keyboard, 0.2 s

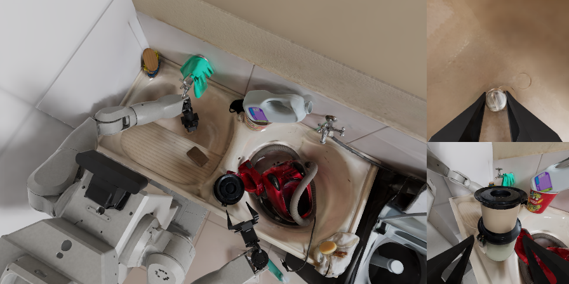R 105 1116 -32, -37 23 90, 92 0 38, 89. L -123 1504 431, 14 86 -49, -96 0 -28, 37. Camera 1549, 0 97 23, 100 0 0

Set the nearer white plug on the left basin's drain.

L> a6 f6 w2 e1 l1 x6
